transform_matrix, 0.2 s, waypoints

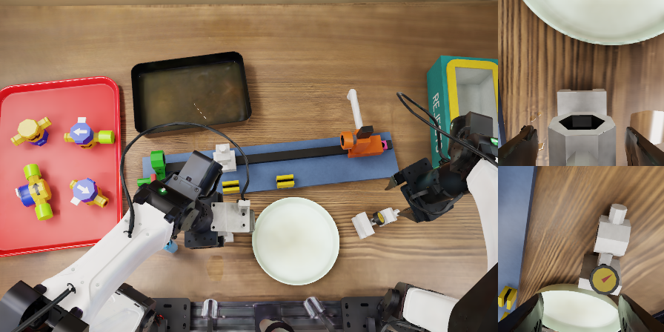R 216 -258 106, 0 31 -95, -88 -45 -15, 50. L 171 93 68, 1 -34 -94, -100 -5 1, 56. Camera 24 35 906, 31 0 -95, -1 -100 0
right matrix: 0.470 -0.883 -0.002 0.216 -0.838 -0.447 0.313 -0.258 -0.277 -0.145 -0.950 0.106; gripper: 0.050
left matrix: 0.053 -0.999 0.011 0.171 -0.940 -0.054 -0.338 0.093 0.338 0.008 -0.941 0.068; gripper: 0.056

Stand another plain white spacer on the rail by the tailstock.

right matrix: 0.393 -0.918 -0.059 0.213 -0.877 -0.394 0.276 -0.271 -0.277 -0.057 -0.959 0.099; gripper: 0.049
left matrix: 0.053 -0.999 0.011 0.171 -0.939 -0.053 -0.338 0.093 0.339 0.008 -0.941 0.068
